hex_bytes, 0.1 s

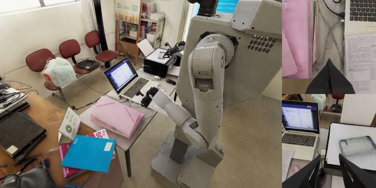R 247 675 1374, -69 66 32, 41 -2 91, 51. L 19 858 840, -40 89 22, 48 0 88, 0. Camera 939, 1 66 75, 100 -1 0

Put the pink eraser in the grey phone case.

7CB78C7EF7E67E381C5C0800800800800800800FFF
